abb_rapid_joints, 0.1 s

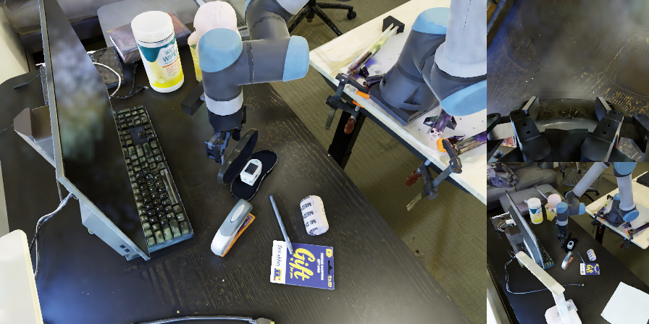R joints -206 -69 118 -140 -90 36, 518 -98 82, 0 0 -100, -88 -47 0, 70. Camera 737 329 718, -29 -48 -82, -84 54 -2
MoveAbsJ [-205.6,-68.7,118.1,-139.6,-89.9,36.3], vmax, fine, tool0;
g_MoveTo 70.0;

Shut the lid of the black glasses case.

MoveAbsJ [-204.2,-70.4,120.1,-139.8,-89.9,37.6], vmax, fine, tool0;
g_MoveTo 69.9;
